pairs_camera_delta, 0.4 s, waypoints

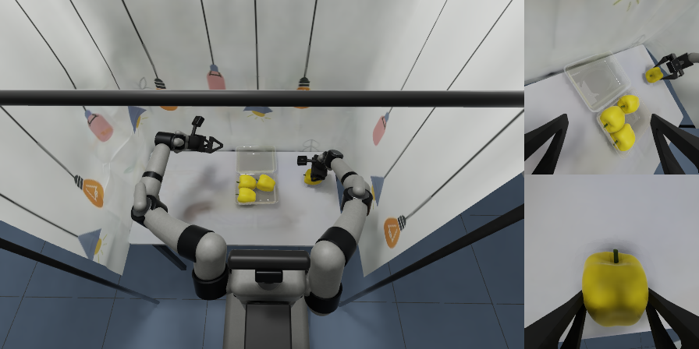R 247 0 1374, -19 48 86, 15 -85 50, 61. L -204 -129 1233, 72 0 69, 68 17 -71, 88. Camera 1252, -1 -51 -86

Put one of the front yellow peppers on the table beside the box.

R: position x=-3 y=+3 z=+10 rotation rx=+0.6 ry=-0.4 rz=-0.8 grip=+15 | L: position x=+0 y=+0 z=+0 grip=+1
